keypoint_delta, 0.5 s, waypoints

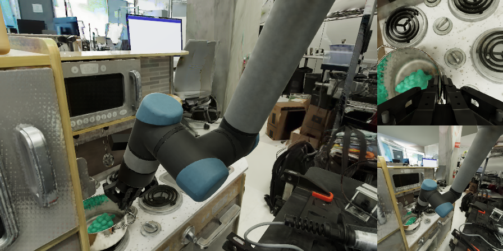R -141 377 465, -34 91 25, 82 16 54, 6. Camera 466, 1 35 94, 100 -3 0

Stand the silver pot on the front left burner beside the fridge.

R498502502504501502496499498
